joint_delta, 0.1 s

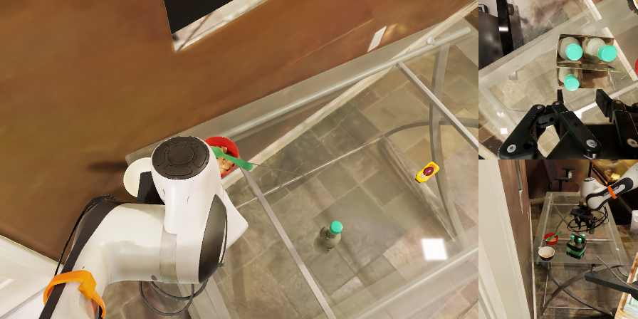R joints -2 -8 -2 -138 -2 131 88, 477 -31 215, 0 1 -100, 100 1 0, 52. Camera 266 -104 958, 45 1 -89, 2 -100 -1

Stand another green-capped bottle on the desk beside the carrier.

R500504499493500511498500
